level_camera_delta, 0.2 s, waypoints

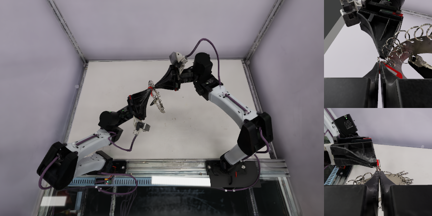R -28 600 449, -99 0 -17, -17 0 99, 2. L -64 615 421, 86 -41 32, 40 91 9, 2. Camera 951, -1 87 49, 100 1 0

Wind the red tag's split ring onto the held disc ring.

R501504510497503498498 L505504504500506505498
